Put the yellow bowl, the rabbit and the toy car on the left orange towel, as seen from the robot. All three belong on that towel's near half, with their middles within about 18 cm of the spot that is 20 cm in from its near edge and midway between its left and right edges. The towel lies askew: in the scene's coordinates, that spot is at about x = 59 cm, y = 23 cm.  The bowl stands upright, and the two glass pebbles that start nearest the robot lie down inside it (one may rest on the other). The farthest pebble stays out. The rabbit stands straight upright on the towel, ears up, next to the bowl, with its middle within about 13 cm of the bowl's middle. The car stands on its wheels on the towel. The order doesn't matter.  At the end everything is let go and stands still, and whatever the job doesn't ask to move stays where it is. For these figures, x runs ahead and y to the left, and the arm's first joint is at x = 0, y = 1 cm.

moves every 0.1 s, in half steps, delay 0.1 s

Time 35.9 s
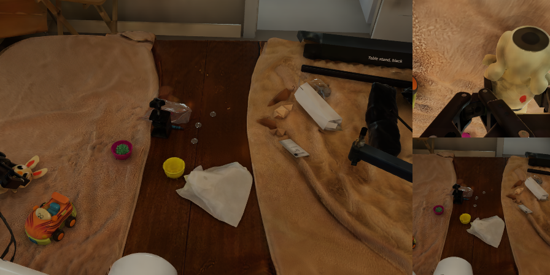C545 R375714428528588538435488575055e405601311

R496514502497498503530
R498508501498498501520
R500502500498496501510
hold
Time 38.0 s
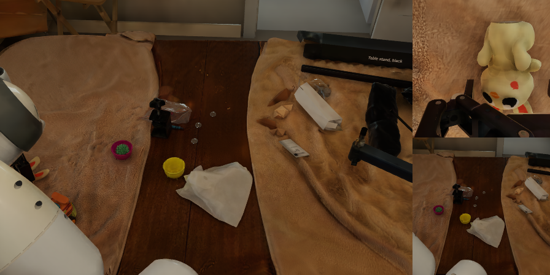C545 R373717429487599500436492577089e424592336

R493504483456496536500
R494506485456496536500
R493510488456496534500
R494516490456494534500
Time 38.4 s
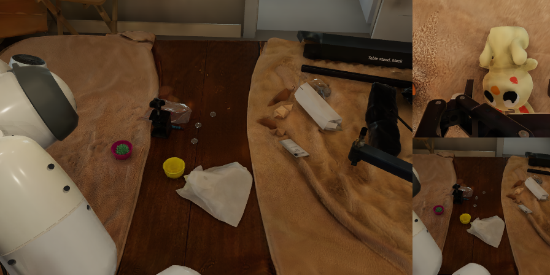C545 R373715428468592480436495577089e432593345

R494522490456494534500
R492526492468496522500
R495528493479498511500
R492528490487498501500
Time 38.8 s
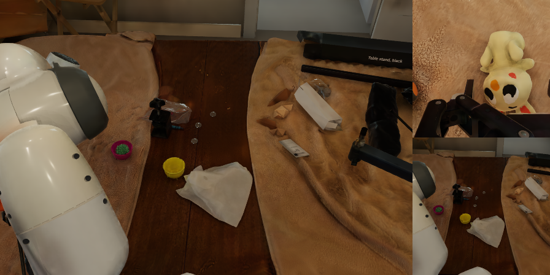C545 R373714428453581464435496576089e438598354

R489524485490498496500
R493522483491498495500
R498522484491500495500
R504522488493500494500
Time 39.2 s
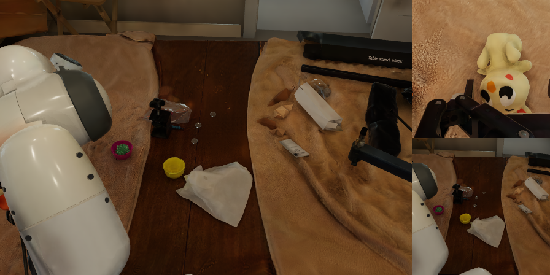C545 R372715427452579462434496575089e439601355

R503518492493502494500
R503508497496502495500
hold
R503498503
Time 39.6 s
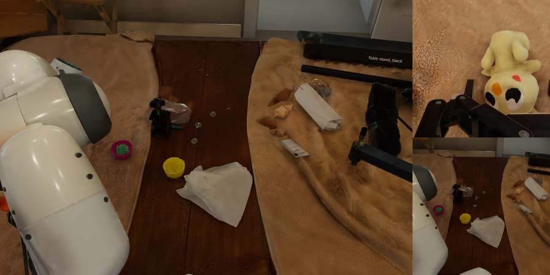C545 R372717426453578459434499575089e438603356

R504496500
R504498500
R504500498
hold
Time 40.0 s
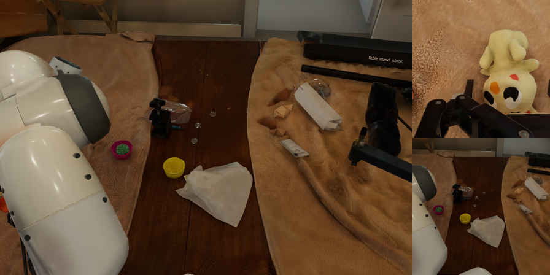C545 R372717427453579460435500576089e438603356

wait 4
R509500501
R517502504
R514502503
R512502502
R506500500500500500460
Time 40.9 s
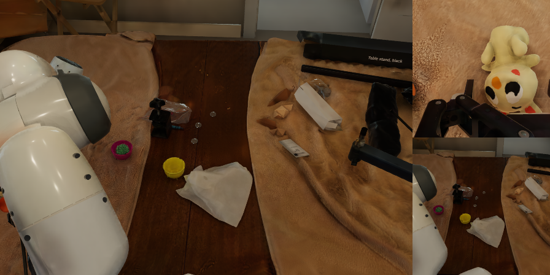C545 R373717427454579460435500576089e438603356

R504500498500500500460
R504500498500500500460
R504500498500500500460
R502500499500500500460
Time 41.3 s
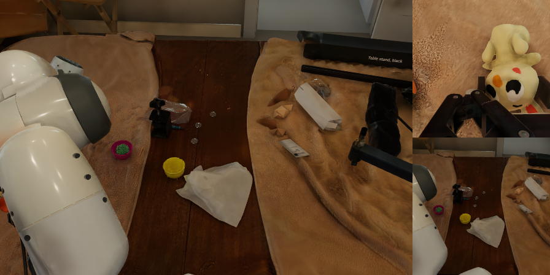C545 R373717427454579460435501576059e438603356

R501500497501500502460
R499500498501500502460
R499500498501500502460
R499500498501500502460
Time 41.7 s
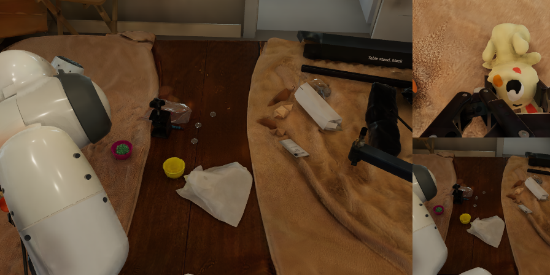C545 R374717427454579460435501576050e438603356

hold
hold
hold
hold
R499484498509498490490
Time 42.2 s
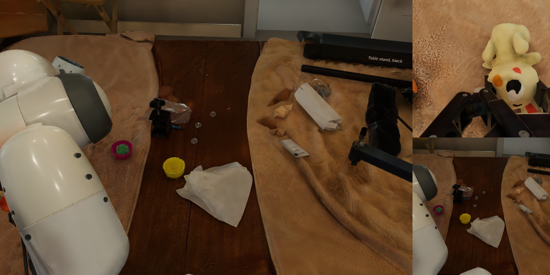C545 R374717427454579460435501576050e438603356

R500466500519498479490
R501456502529500466490
R500448500535502459490
R499444498535504455490
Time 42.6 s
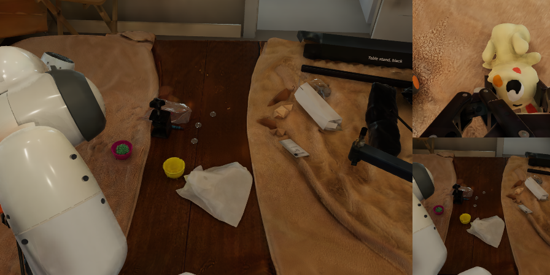C545 R374715428462586466433499574050e436599352

R504446498537506454490
R507448501538506456490
R509452505538506456490
R509452507539506458490
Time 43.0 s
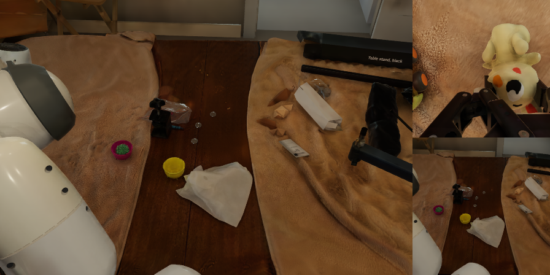C545 R374709427482597483432500574050e430590341

R508454508539508458490
R506456508541508457490
R502456510541506459490
R501458513541506459490
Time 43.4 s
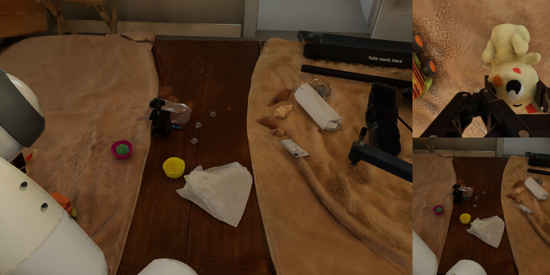C545 R375704427504600501432502574050e425587331

R497460514541506459490
R497466519544506460490
R494472522546504459490
R493480525545504457490
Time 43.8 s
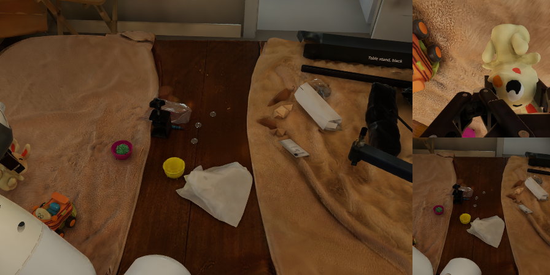C545 R377700426524595518433503574050e419587322

R491484525547504457490
R488488524547504457490
R485486526547502457490
R479486528549502456490
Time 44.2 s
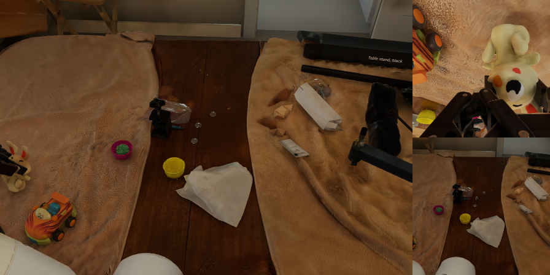C545 R379701426543584534434504575050e411593314

R476486530551502455490
R473488529551500455490
R468490528550500458490
R465484525541498468490
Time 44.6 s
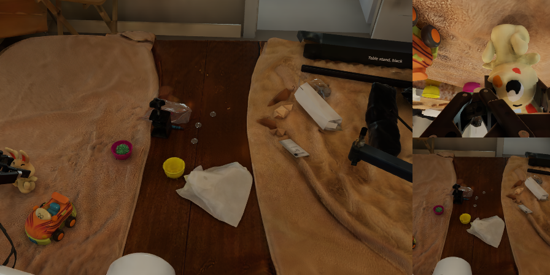C545 R381704426559566547435505576050e403604308

R462482524533498480490
R462484524523498488490
R467482525517498495490
R467488525514498498490
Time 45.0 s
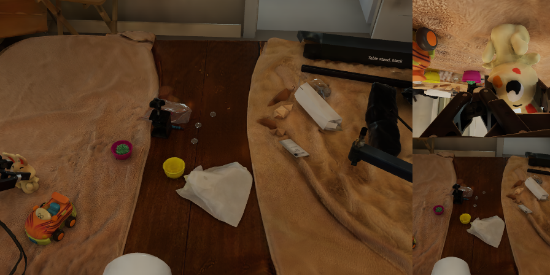C545 R380705426566554553435505576049e399613305

R468494522515498500490
R468494522513498501490
R467494520513498501490
R467494520513498501490
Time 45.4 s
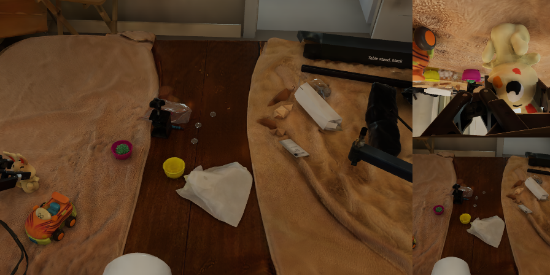C545 R381705427566553553435505576049e399614305

R467494520513498501490
R467494520513498501490
R465494519513498501490
R466494518512498502490
R467494514507496501490
R472494510505496502490
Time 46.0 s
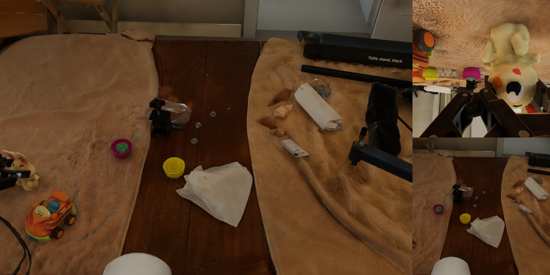C545 R380705429567550555435502576049e398617305

R477494503
R485496500
R492496497
R496498495
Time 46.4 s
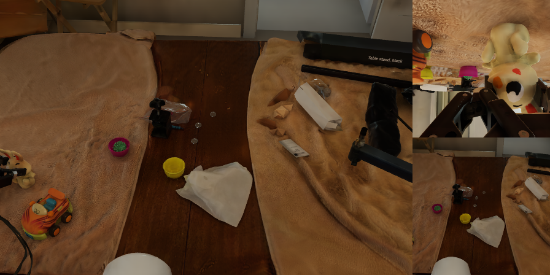C545 R377705430566549558434500575049e397619305

R502500495
R504500494
R507500495
R507500495
R507500495
R507500495
R506500493
R506500493
R506500493496502502540
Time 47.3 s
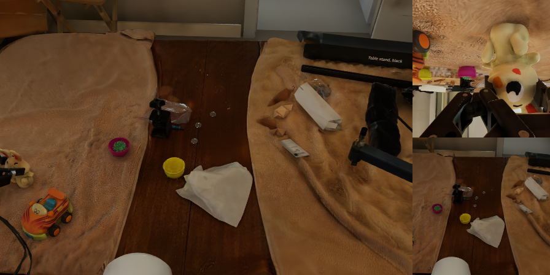C545 R376705430565549558434499575049e397619305

R504500494496502502540
R503500497498500501540
R501500497498500501531
R499500498500500500522
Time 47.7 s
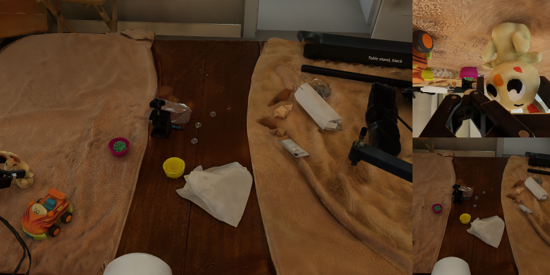C545 R377705430565550557435500576072e398618306

R498500501499500498512
hold
hold
hold
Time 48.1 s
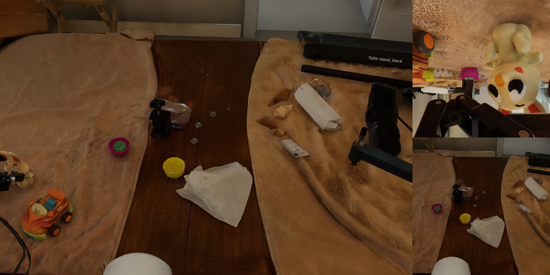C545 R377705429565550556435500576089e398618305

hold
hold
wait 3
R480464484
R460428467
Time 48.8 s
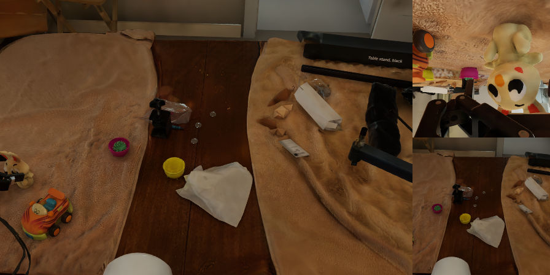C545 R376705429566550556435501576089e398617305

R476392464497502508500
R502366464494504516500
R548386474487506521500
R585420480484508524500
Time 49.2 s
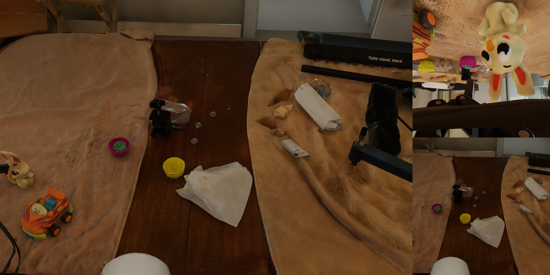C545 R372691427564552556435499576089e400611303

R607454481482510525500
R584484482486506519500
R582498483487504521500
R581506486487502521500
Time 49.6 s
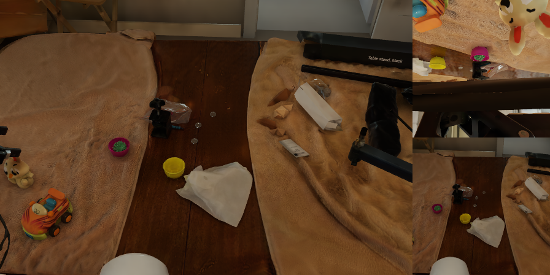C545 R384681428562562548440498580089e406596303

R594506491487504525500
R575504488489502520500
R577508492488502522461
R578512494487502525461
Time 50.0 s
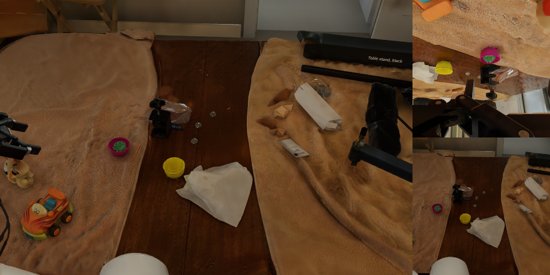C545 R395681429558569544442497582087e412588304

R590516502485504526464
R572512500488504522475
R574512502488504522485
R574514502488504524500
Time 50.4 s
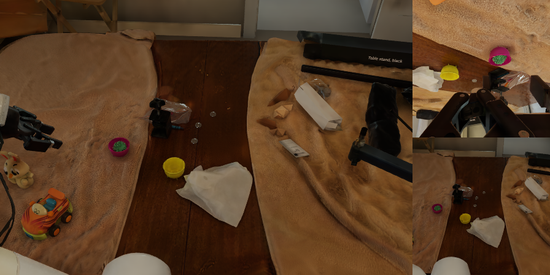C545 R407681432553576538445497583052e418582308

R583516502487504527500
R566514498490502522500
R570512497488504524500
R573510493488504524500
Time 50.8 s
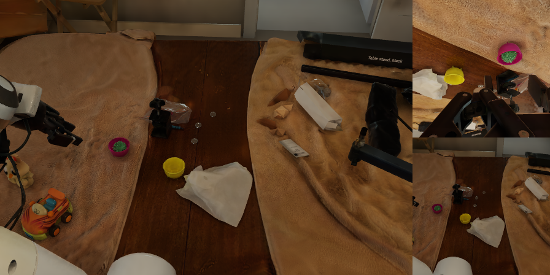C545 R418682434547582532448497585049e424577312

R584512493487504527500
R566510492490504522500
R568506487490504524500
R570504482488504524500
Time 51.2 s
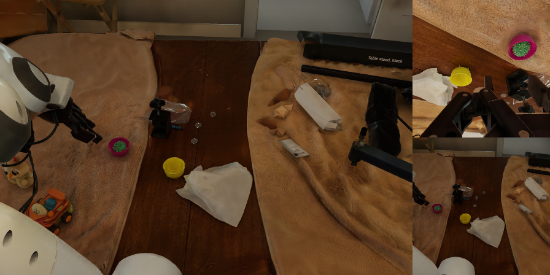C545 R430683436541588526451497587049e432573316

R580502480487504527500
R563504480490504524500
R565500479490504524500
R568500476491504525500
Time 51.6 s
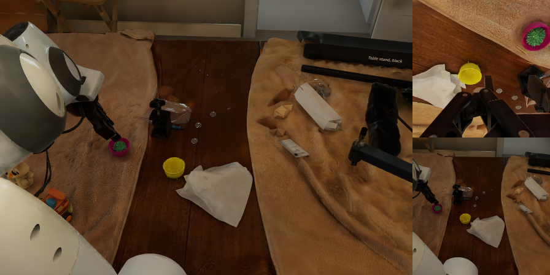C545 R441682436533592520454498589049e440568318

R579502476489506526500
R562504476491504521500
R566506481491504521500
R567510485490504524500
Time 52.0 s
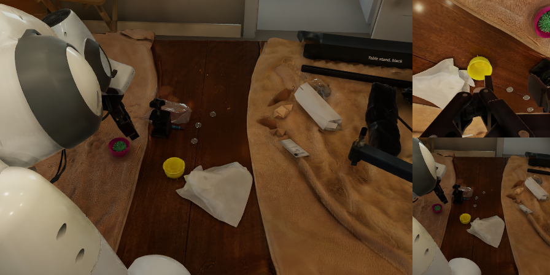C545 R453680436525596515457497590049e449565320

R578514489487506525500
R560516488489506520500
R558522500488506518500
R553530513489506520500
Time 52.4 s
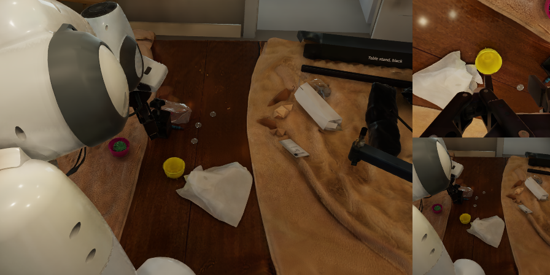C545 R464681436515598510459497591049e455564323

R559538527487506521500
R551534524488506514500
R551546535490506506500
R543558545489504505500
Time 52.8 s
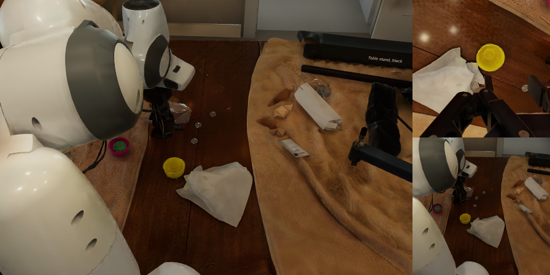C545 R472683439503600505462496592049e457567329

R545568557489504505500
R539562547492504501500
R541566552493504499500
R538570554494502496500
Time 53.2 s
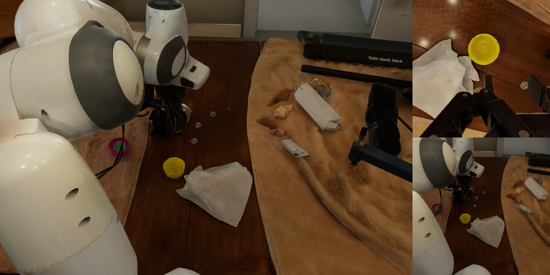C545 R477689446499600502463497593049e455573339

R537576563494502496500
R532564550496502495500
R532570552496502495500
R531574554496502495500
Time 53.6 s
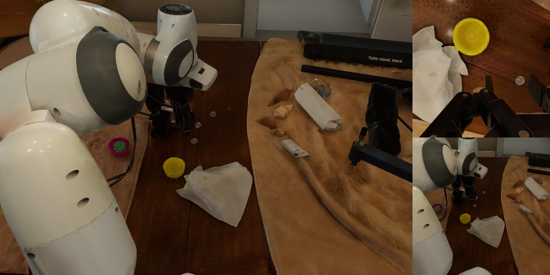C545 R481696454499600502463498593049e455581348

R531576559
R529568549
R526566541
R518562534
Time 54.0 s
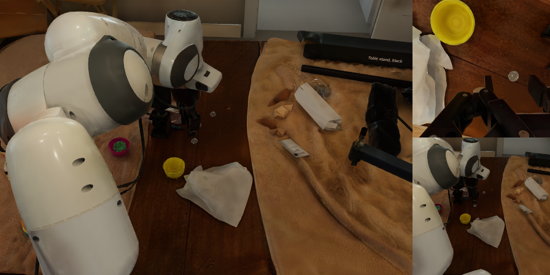C545 R485704461499600501463498593049e455589355

R514556529
R514552522
R514546518
R512542514
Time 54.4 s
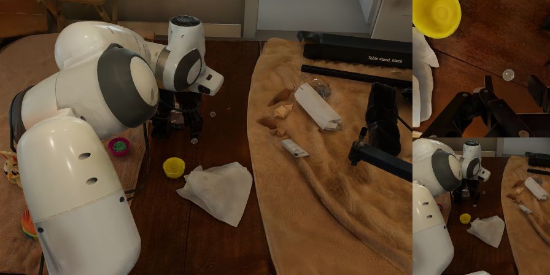C545 R486710466500600501463499593049e456595360

R511538511
R510536509
R509534507
R511534506
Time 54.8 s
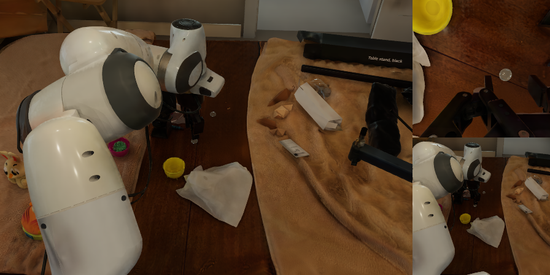C545 R486713468500600501463499593049e457598362

R510530504
R509526501
R508522499
R507518497
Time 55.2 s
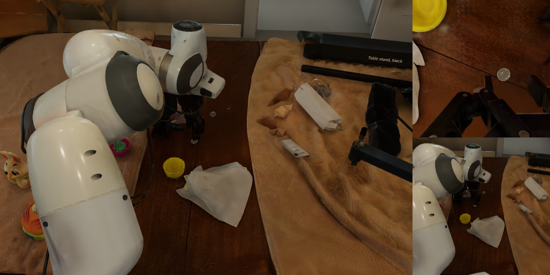C545 R487715469500600501463499593049e457600363

R507518495
R507518495
R507516495
R505512496
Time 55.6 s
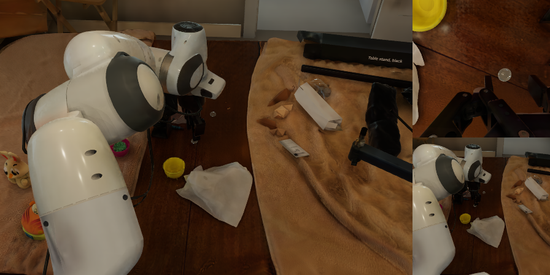C545 R487716469500600500463500593049e457601363

R504506498
hold
hold
R500496500
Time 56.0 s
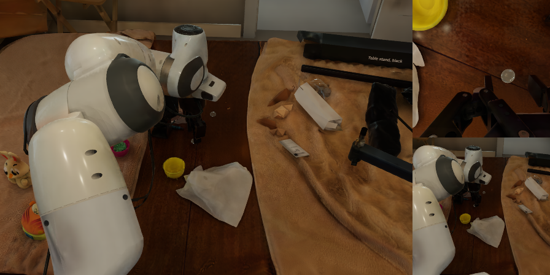C545 R488718469500600500463500593049e457602364

hold
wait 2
R501512502
R500524504
R500530504
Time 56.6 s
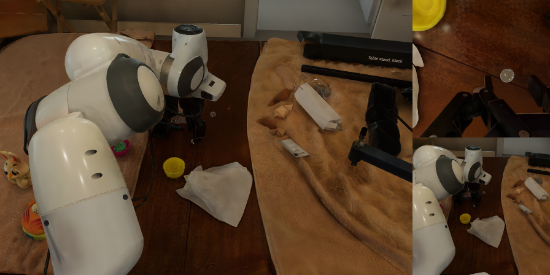C545 R488718469500600500464500593049e457602364

R500534506
R499530507
R499522509
R500516511
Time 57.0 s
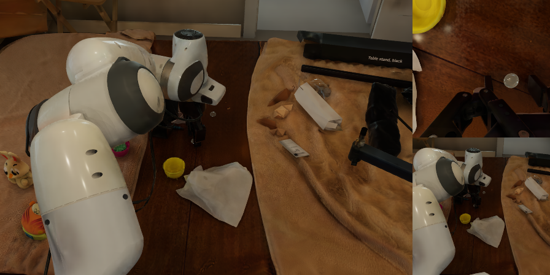C545 R488721468501600498464502593049e457604365

R500512511
R500510511
R500508511
R500506511
